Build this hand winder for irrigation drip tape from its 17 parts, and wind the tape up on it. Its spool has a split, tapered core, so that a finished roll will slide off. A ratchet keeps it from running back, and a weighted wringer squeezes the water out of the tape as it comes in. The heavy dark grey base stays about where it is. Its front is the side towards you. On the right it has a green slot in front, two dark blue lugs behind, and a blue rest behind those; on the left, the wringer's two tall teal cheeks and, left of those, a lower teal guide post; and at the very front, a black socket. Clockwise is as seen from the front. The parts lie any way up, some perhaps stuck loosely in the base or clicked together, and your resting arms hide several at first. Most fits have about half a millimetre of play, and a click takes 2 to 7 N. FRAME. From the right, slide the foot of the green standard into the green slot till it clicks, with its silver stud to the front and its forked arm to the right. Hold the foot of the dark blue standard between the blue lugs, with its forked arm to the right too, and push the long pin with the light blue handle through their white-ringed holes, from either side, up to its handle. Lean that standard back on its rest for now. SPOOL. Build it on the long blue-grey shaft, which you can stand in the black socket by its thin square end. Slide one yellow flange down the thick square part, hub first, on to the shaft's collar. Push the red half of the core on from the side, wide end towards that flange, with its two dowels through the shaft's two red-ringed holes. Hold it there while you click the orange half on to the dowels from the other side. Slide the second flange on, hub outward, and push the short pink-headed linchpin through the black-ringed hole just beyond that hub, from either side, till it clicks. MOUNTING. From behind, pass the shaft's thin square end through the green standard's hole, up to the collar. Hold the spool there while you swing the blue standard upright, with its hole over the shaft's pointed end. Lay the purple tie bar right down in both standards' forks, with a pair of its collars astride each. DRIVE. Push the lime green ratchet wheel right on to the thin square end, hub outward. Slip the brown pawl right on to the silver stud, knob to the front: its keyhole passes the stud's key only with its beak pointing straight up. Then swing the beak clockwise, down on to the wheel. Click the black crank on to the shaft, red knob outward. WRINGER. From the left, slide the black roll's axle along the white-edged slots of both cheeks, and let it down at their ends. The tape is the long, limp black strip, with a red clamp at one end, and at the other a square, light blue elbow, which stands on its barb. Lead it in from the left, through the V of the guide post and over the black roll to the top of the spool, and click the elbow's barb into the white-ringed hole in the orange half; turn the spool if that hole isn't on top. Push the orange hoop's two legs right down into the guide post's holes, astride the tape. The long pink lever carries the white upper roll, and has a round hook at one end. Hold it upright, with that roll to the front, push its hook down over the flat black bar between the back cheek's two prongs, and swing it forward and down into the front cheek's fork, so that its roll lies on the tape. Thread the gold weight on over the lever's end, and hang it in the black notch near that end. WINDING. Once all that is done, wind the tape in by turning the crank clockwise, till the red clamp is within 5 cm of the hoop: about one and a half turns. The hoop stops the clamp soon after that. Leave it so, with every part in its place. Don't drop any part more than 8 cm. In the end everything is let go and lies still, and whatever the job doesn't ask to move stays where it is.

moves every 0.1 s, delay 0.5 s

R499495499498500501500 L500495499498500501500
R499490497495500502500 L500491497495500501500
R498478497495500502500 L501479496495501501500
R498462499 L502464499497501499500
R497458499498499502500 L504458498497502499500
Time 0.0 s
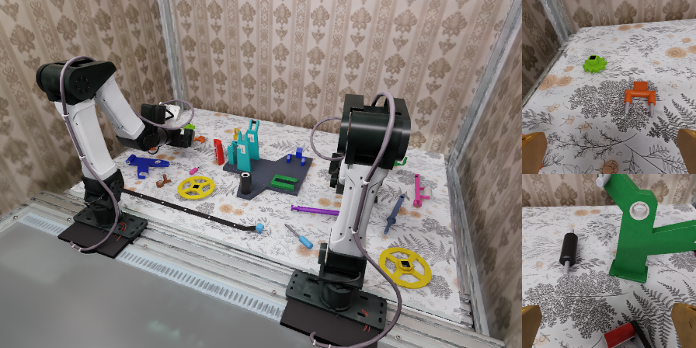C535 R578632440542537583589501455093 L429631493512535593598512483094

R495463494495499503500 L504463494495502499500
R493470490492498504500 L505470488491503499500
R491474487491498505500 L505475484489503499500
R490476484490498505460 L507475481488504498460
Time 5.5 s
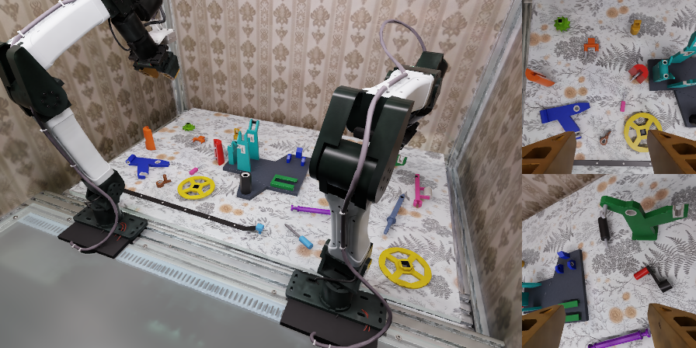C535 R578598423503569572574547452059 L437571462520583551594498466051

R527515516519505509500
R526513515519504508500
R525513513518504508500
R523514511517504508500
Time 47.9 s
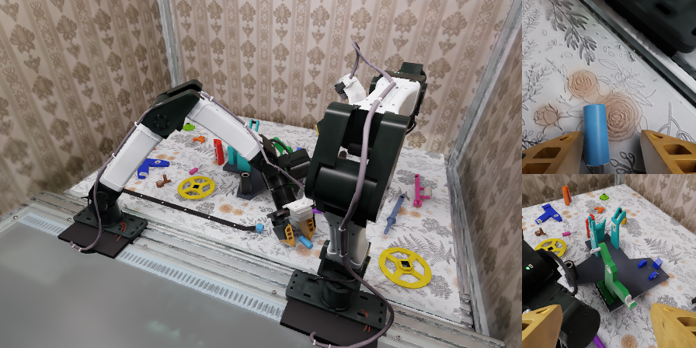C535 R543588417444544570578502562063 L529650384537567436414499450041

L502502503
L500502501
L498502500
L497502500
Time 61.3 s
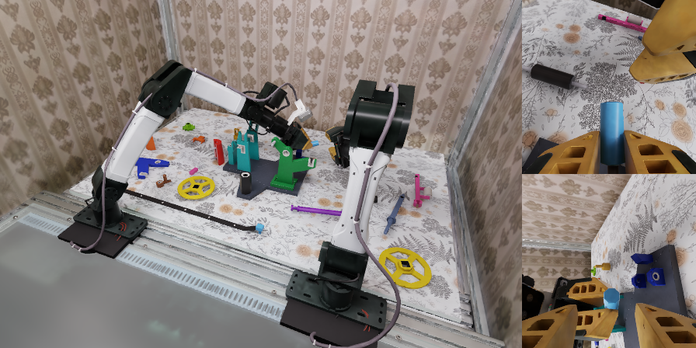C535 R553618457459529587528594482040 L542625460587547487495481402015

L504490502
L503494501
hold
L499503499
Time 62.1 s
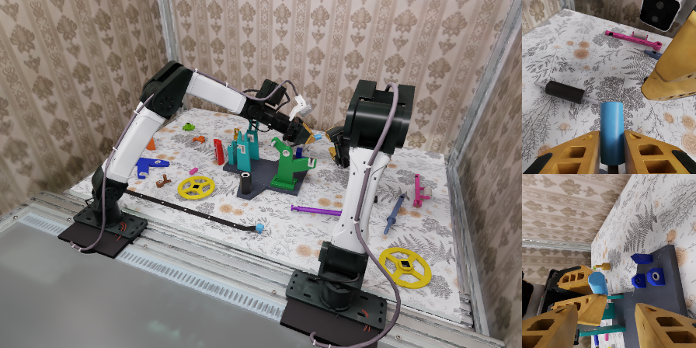C535 R553618457459529586528594482040 L545621464591541490495485401015

L499502498
L499503499
L499502499
L499502499
L499502499
L500502499
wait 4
L501498500
hold
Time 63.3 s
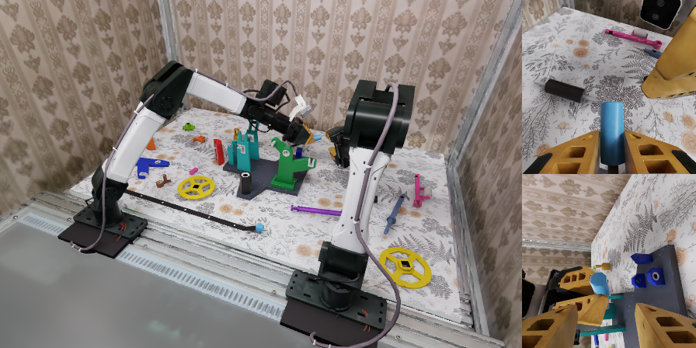C535 R553618457459529586528594482040 L544622464590542489496484401015

hold
R499501503
R498502505499500498500
R497503507
R497503508499500496500
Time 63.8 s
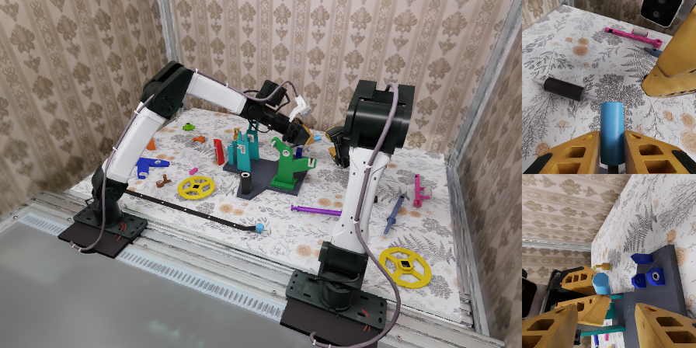C535 R553618457459529586528594482040 L544622464590542489496484401015

R498505509499501496500
R500507508499502496500
R501507508500502496500
R501507509500502497500
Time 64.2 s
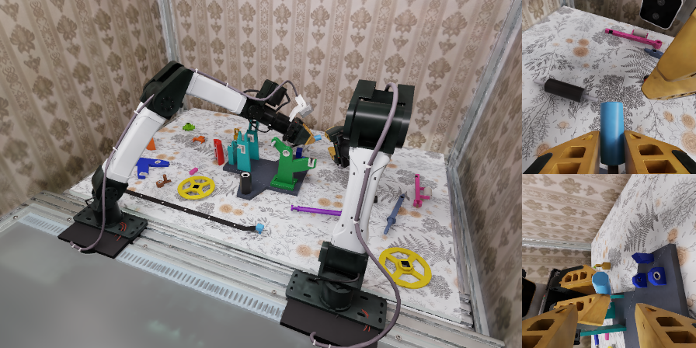C535 R552618458458529586528594482040 L544622464590542489496484401015

R501506511500502497500
R502505509500502497500
R502506509500503497500
R502509510500503498500
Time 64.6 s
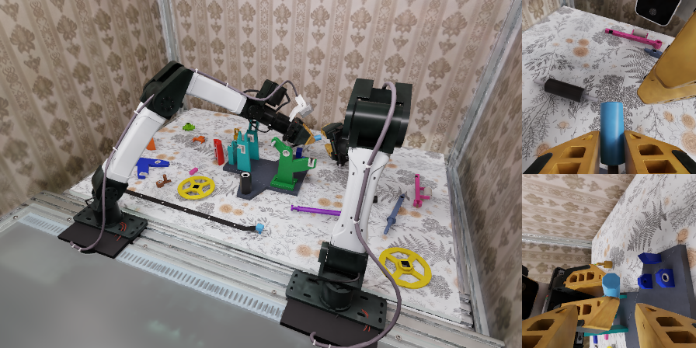C535 R550617459457529586531594484040 L544622464590542489496484401015

R502510510499503498500
R502509511
R503506512501503498500
R503506511501503499500
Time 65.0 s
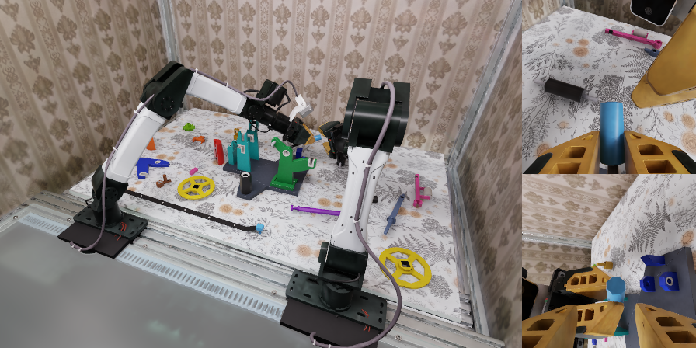C535 R548616461457529586532593485040 L544622464590542489496484401015

R502508512
R502507512
R502504513501503499500
R501503512
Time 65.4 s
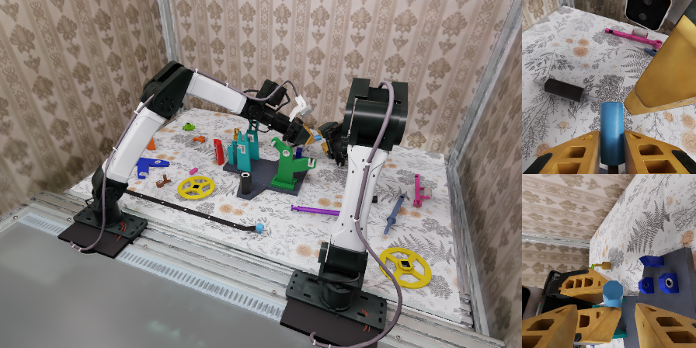C535 R547618463457530585533593484040 L544622464590542489496484401015

R500505511501502499500
R500507509
R502507508
R504504506
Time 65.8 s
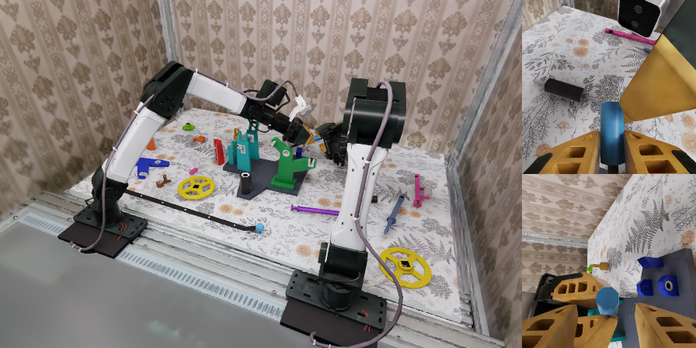C535 R546620464457531585533593483040 L544622464590542489496484401015

R505502506501503500500
R505502506
R505502506501503500500
R504502505
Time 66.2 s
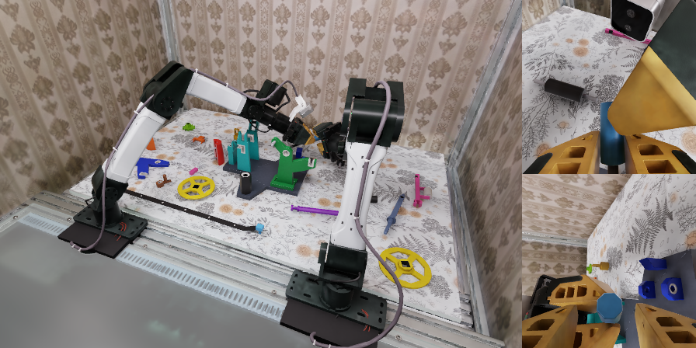C535 R545620466457531584534593483040 L544622464590542489496484401015

R503501504
R502500502
hold
hold
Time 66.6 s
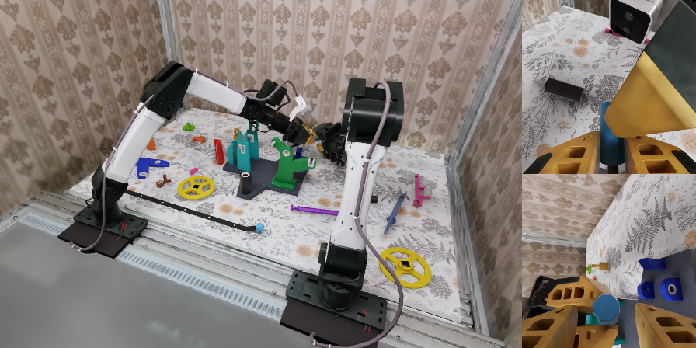C535 R545621466457531585533593483040 L544622464590542489496484401015

hold
hold
R500501500500500500460
R500501500500499500460
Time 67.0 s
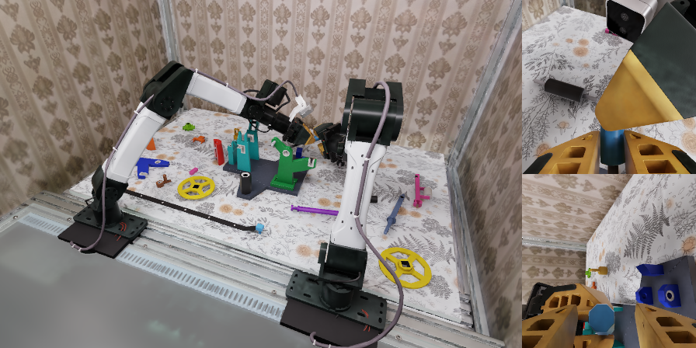C535 R546621468459531586533593483040 L544622464590542489496484401015

R500501500500500500482
R500501499500500500485
R500501499500500500485
R500501499499500500485
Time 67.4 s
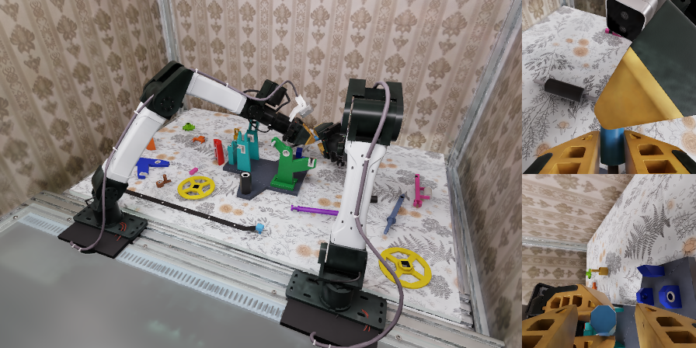C535 R546621468459531586533593483029 L544622464590542489496484401015

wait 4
L499495498501500499514
L498491496501501498510
L490488498501501499508
L482486499
L478484498
L478481498
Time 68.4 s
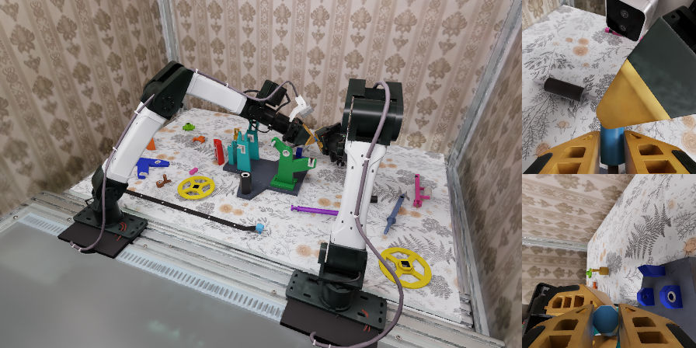C535 R546621468459530586533593483016 L544622464590542489496484401016

L480475500502501497500
L481474499502502497500
L482478497501502497500
L482480497501502497500
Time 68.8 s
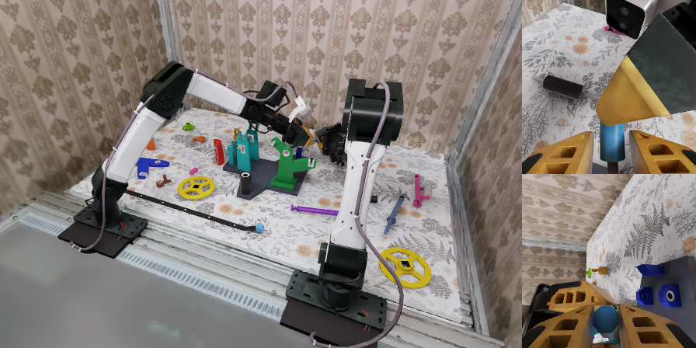C535 R546621468459531586533593482016 L543623463589543489496483402025

L482483497501502498500
L483481497501502498500
L484480497502502497500
L486480495502503497500
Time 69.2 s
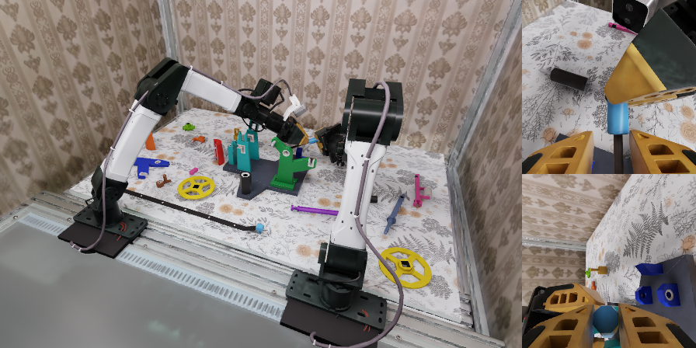C535 R546622467459531585533593482016 L539622465590544491498483401025

L488482494502503497500
L491483494501503497500
L491483494501503498500
L491482494501502497500
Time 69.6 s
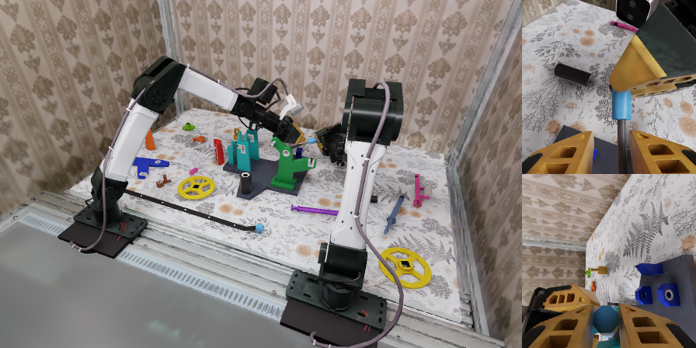C535 R546622467459531585533593482016 L536622466589544491499483401025

L491483494501502497500
L493484495501502498500
L497487498501502498500
L499495499
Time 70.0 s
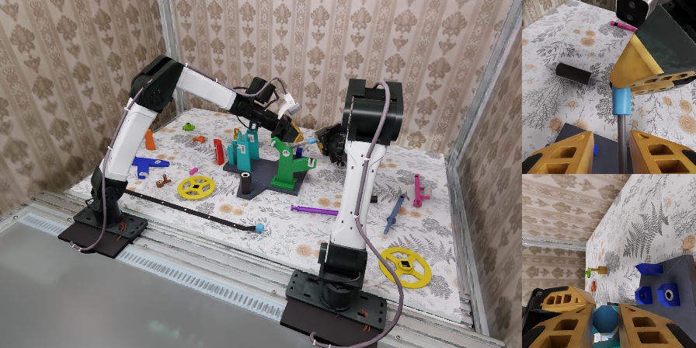C535 R546622467459531585533593482016 L535621466589544491498483401025

L499502500
L500503500
L500503500
L500503500
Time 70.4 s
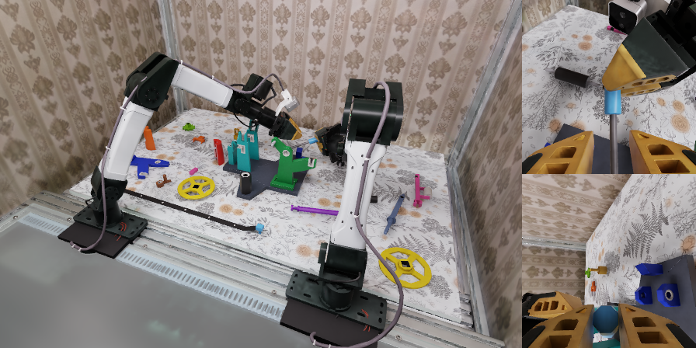C535 R546622467459531585533593482016 L534617465590542490497484401025

L500503500
L500502501
hold
hold
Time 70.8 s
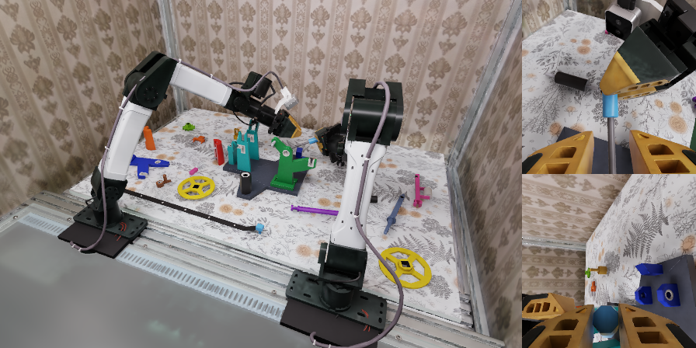C535 R546622467459531585533593482016 L533616465590541489495485401025

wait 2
R503496486499499500490 L491490499500500502500
R507494472497497500490 L481479497499501503500
R506494472497497501490 L481477497
R507488469497497500490 L474469498501501503500
R506485470496497499490 L469470498502502504500
R503487470495496499490 L470478498501502506500
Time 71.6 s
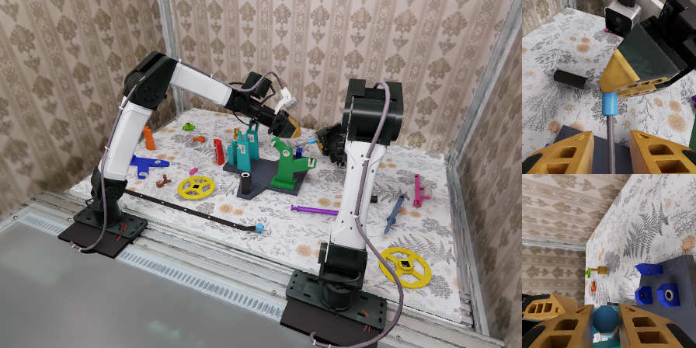C535 R546622467459531585533593482015 L533616464590542489496484401025

R500479474496495498490 L465484499502502508500
R497477478496494496490 L462488498502502510500
R495478483497495497490 L466490497502503509500
R496470484499494494490 L463488497503503510532
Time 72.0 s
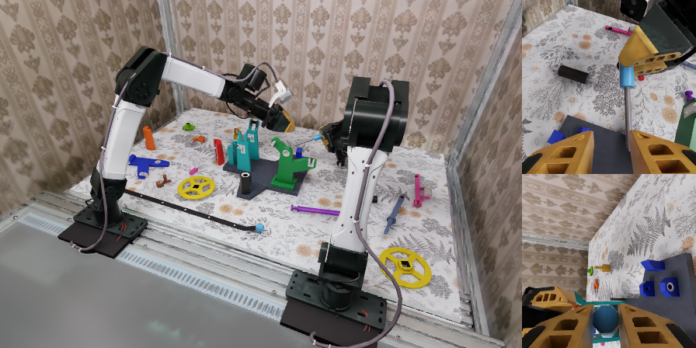C535 R549615462459531586536592484015 L527611465589545489497483401025

R495467483500493493490 L461489497503503510532
R496472484499494494490 L465490496503503510518
R495471482500493491490 L461491497503503511500
R494472479501491489490 L458491498504503512500
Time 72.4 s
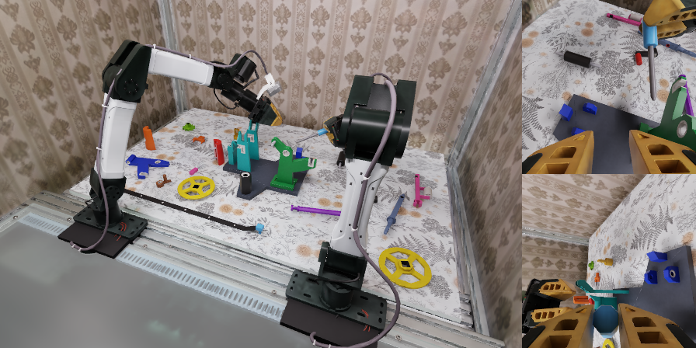C535 R550606456458534584540590484015 L516607466584552490498484401025

R495477481501492490490 L461494498504502512500
R494480480502491489490 L457495498504502513500
R493484478502490488490 L455496498504503514500
R494487479502490488490 L456497499504503514500
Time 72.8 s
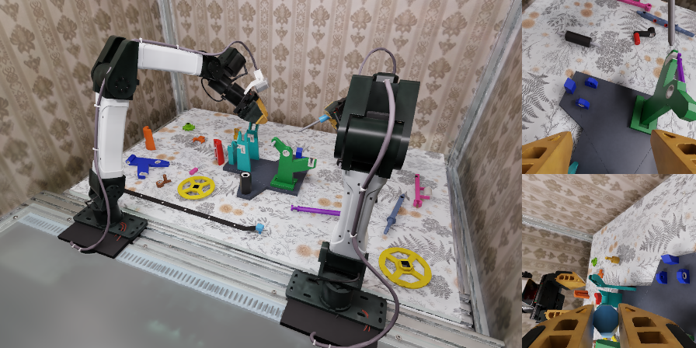C535 R549594453458534584549586490015 L505604467579560489497485401056

R494490479503490488490 L452498500505503516500
R493494478504489487490 L450498498505503516500
R493498478503489488490 L448498497505503517500
R493499478504488488490 L446499498505503517500
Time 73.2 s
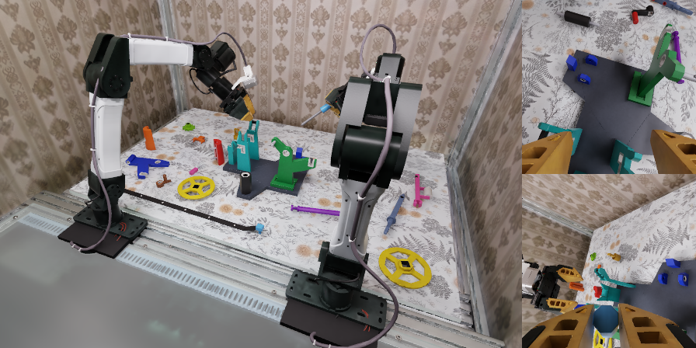C535 R548586448457536583561579497015 L494602467573567488496487401056

R493499479505488488490 L446499498504503518500
R492500479505488488490 L446501498504504518500
R492500478505488488490 L446502497504504518500
R492500478505488488490 L444503496504504518500
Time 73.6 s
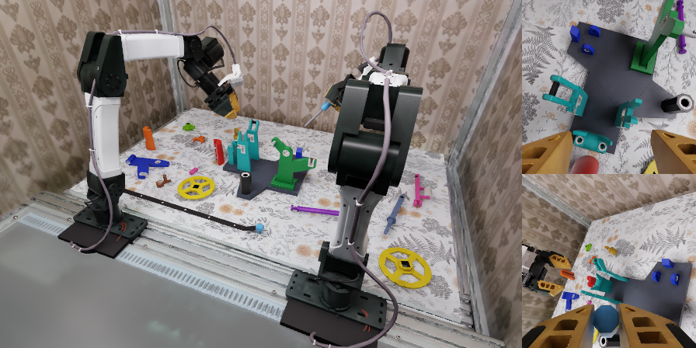C535 R547582443456539581572569506015 L482601469565576490495491401056

R492500478506488489490 L445503496503504518500
R492501478506487489490 L445504499504504518500
R491501478506487489490 L446507501505504519500
R491503479506487490490 L449508503505504518500
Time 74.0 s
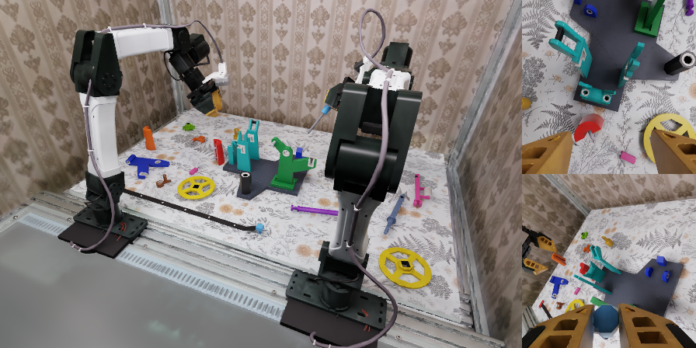C535 R546583438454542578580558516015 L467601471554584492495494400056

R491504479506487490490 L449512501505504518500
R491505478506487490490 L449518499503504518500
R491508478506487491490 L449522498502503518500
R490510477506487492490 L452528499502503517500
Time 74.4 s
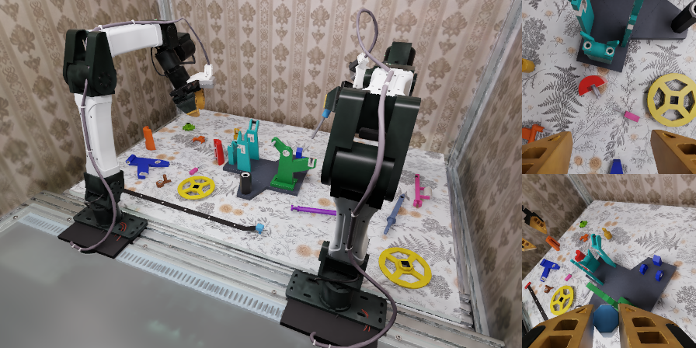C535 R545583433452543577585544528015 L453601474543590496493499400056

R490513477505487493490 L455531501503503516500
R490516477504488493490 L458533503503503516500
R490516479503489495490 L462535505503503514500
R491515480502490497490 L465537505503503513500
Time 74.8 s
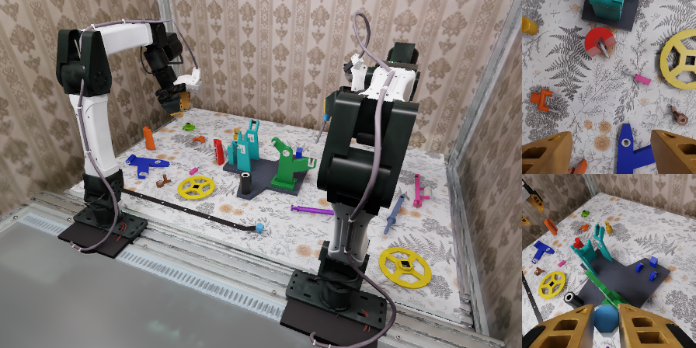C535 R544583428451544575587528540015 L439603477531595502492505400056

R491514482502491498490 L467540503502502513500
R492513485500493500490 L475529502502502511500
R492512486499493501490 L479527502502502509500
R493511487499494502490 L481526501501502508500
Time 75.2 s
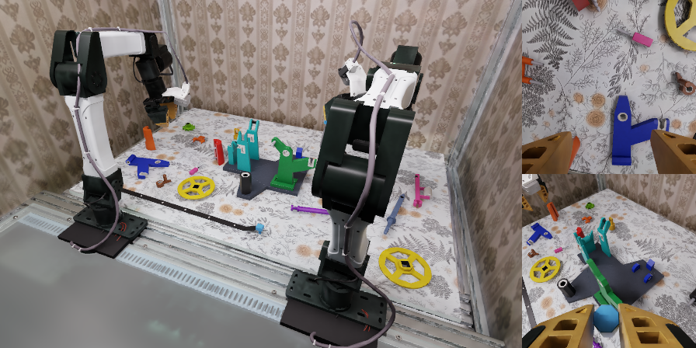C535 R544583424449544574585512551015 L427612477520598502490504401056

R493511488499494503490 L481529498500501508500
R493510489498495504490 L484523497499501508500
R493509490497496505490 L487521497499501507500
R494509491497497506490 L488520496498500506500
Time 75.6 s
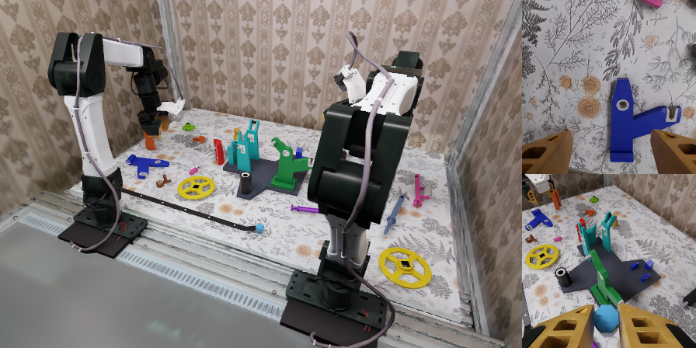C535 R543585421448545573582501557015 L420622477512599502488504401056

R495509492497498506490 L488522494497500506500
R495509492496498506490 L489521493496500506500
R495508494497498505490 L490519493496500506500
R495505495497498505490 L490519491495500506500
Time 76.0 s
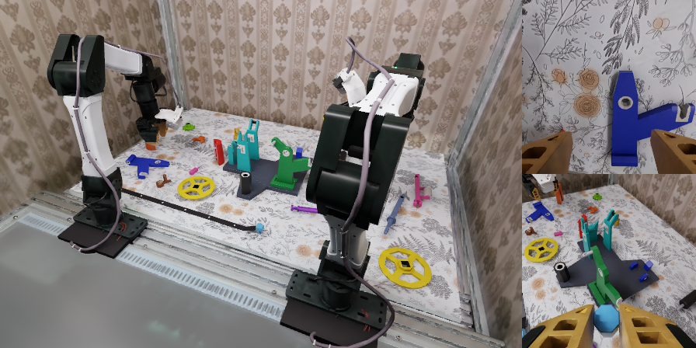C535 R543586419448545572580496560015 L417628478509600504487505401056

R496505496497499505490 L490520489494500505500
R496505496497499505490 L490521488494500505500
R496505496497499505490 L491519489494500505500
R497505496497499505490 L492516490494500505500
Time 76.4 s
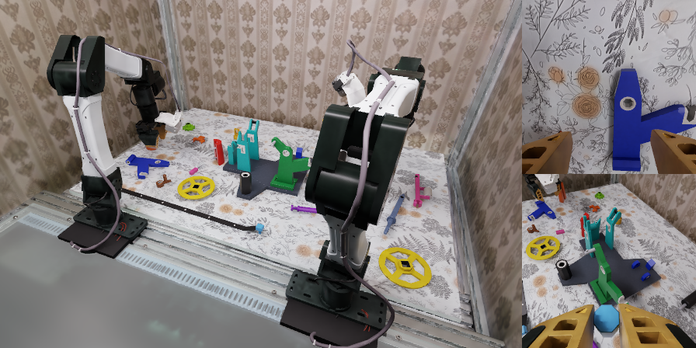C535 R543587418447545572579496561015 L416631478508600505487506401056

R498504497498500504490 L492514491495500505500
R499502499 L492513491495500505500
L492513491494500505500
L492513490494500505500
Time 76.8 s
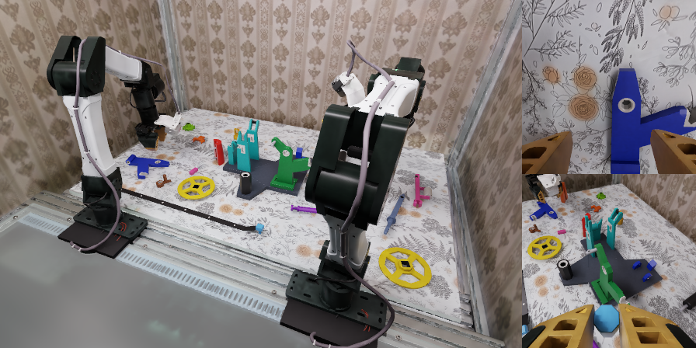C535 R543587418446545571578497562015 L415633477508600505487506401056

L493512491495500505500
L495509492496500504500
L497504496498500502500
hold
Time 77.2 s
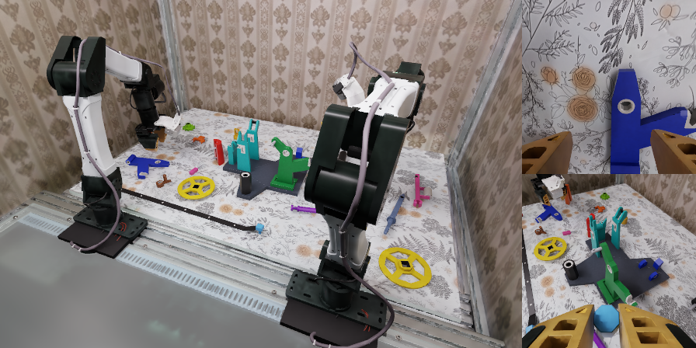C535 R542588417444544570578501563015 L415634477508600505487506401056

hold
hold
L500503499
L500506500
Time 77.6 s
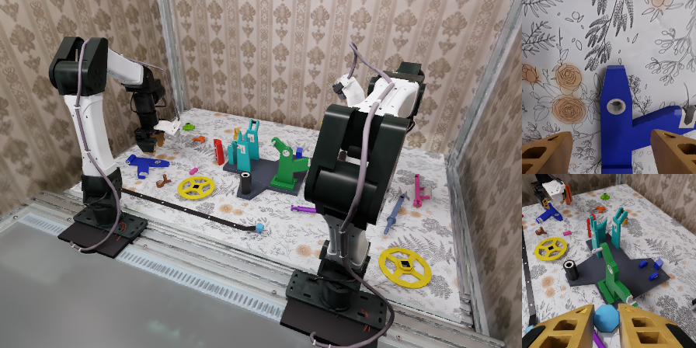C535 R542588417444544570578501563015 L413637475504600501487501401056

L499508501500499501500
L499509502
L498509503
L499507503
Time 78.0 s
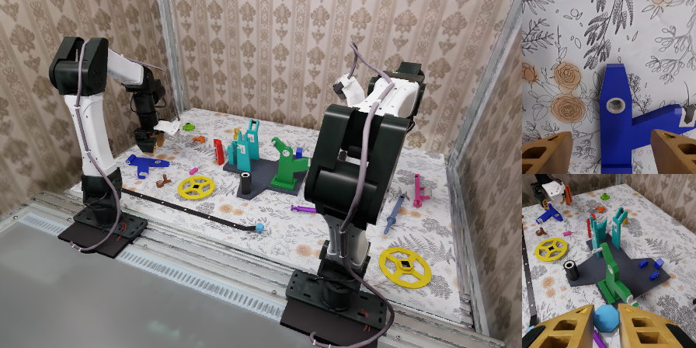C535 R542588417444544570578501562015 L413637475503600501487501401056

L499507504
L500508504
L500507504
L500508504
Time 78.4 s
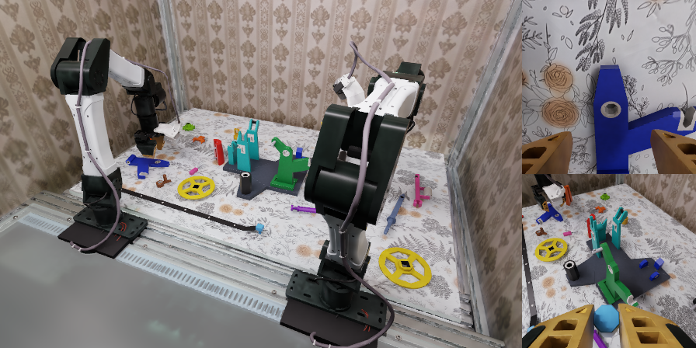C535 R542588417444544570578502562015 L412639474502600499487499401056

L500508505
L500507505
L500508505
L500508505
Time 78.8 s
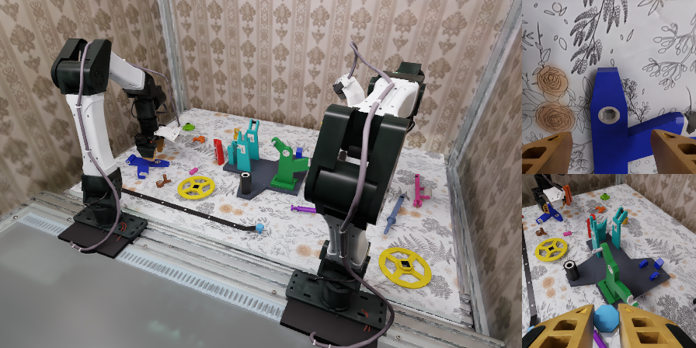C535 R542588417444544570578502562015 L412642474502600499487499401056

L500507505
L500507505
L500508505
L500507505
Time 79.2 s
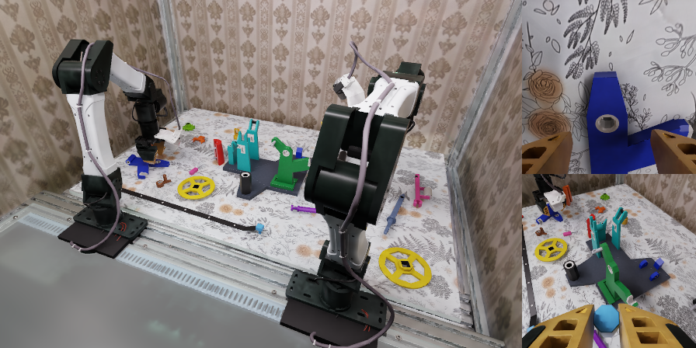C535 R542588417444544570578501562015 L412644473502600499487499401056

L500508503501499499500
L499507502
L499506501501499500500
L500504502
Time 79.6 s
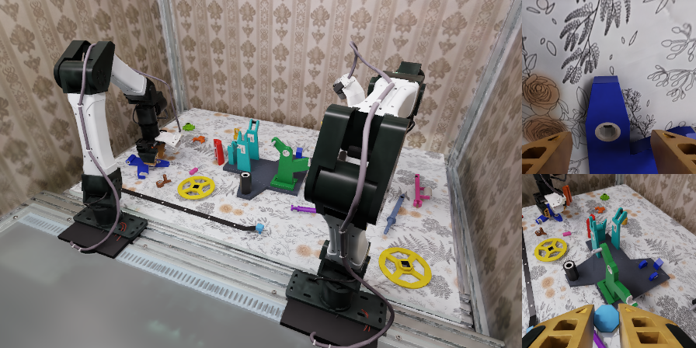C535 R542588417444544570578501562015 L412646474502600499487499401056

L501501503
L501501504
L501500504
L501500503
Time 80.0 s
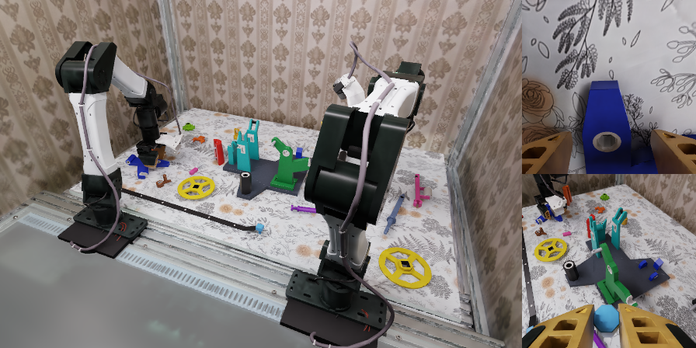C535 R542588417444544570578501562015 L412649473502600498487498401056

L501500503
hold
hold
hold
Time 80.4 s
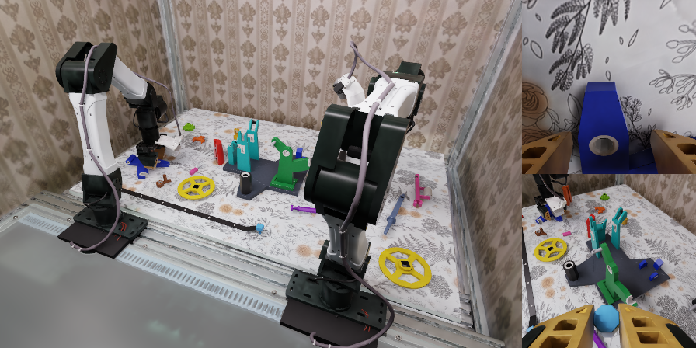C535 R542588417444544570578501562015 L412649473502600498487498401056

hold
L500500500499500499460
L500500499499500499460
L500500500499500499462
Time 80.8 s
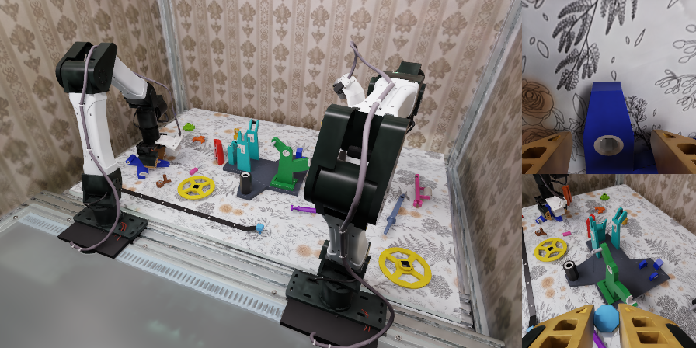C535 R542588417444544570578501562015 L412649474502600499487500401056

L500500499499500500468
L500500499499500500468
L500500499499500499468
hold
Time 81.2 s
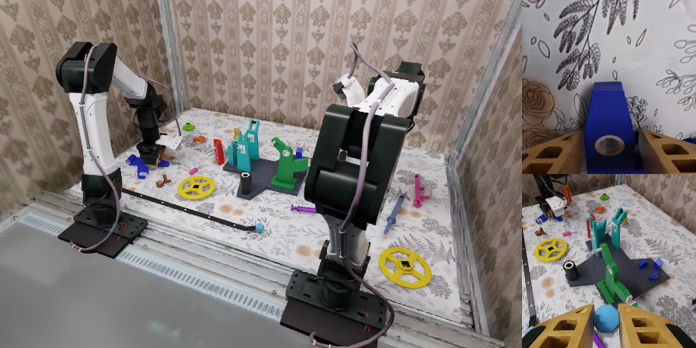C535 R542588417444544570578501562015 L412649474502600499487500401036

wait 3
R500488499497501501490 L501488494497499499490
R501476498495502502490 L502476489495499499490
R505470503493505504490 L504462489496498498490
R508476506491507506490 L507451494499498497490
R510488507489508508490 L509446497501497497490
R511500507486510510490 L512441497503496496490
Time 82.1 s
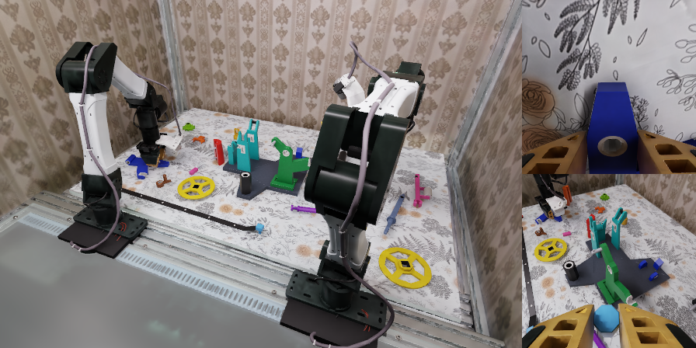C535 R542588417444544570578501562015 L412649474502600499488500401033

R512507507485511511490 L516440496504495496490
R513511507484512512490 L518440494504495495490
R510509505487510509490 L516454492503496496490
R511508506488510509490 L520454492503496495490
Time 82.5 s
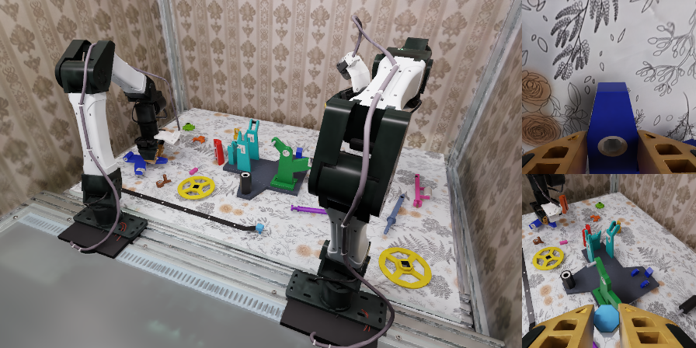C535 R544577420446544572580500560015 L412643472502600494488494401033

R513508507488511510490 L523453492502495495490
R514509509487512511490 L526447495504494494490
R516510510487513511490 L529445497506493493490
R516509511488513510490 L529446494506491493490
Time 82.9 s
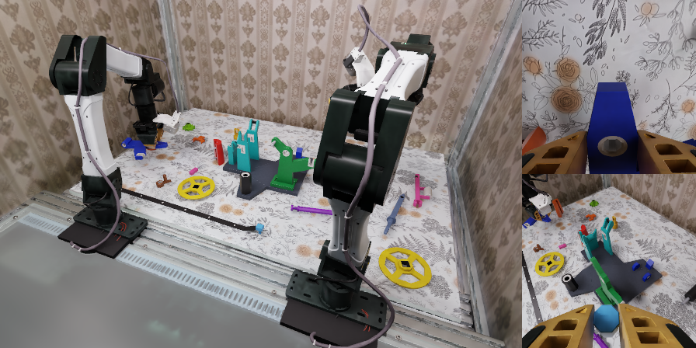C535 R546578422448547571584513552015 L414629474505600497493497400033

R517508512489513510490 L530445494506491492490
R514505510492510507490 L523456493505493493490
R515505510493510506490 L526458495507492492490
R515505510493511506490 L529459497508491491490
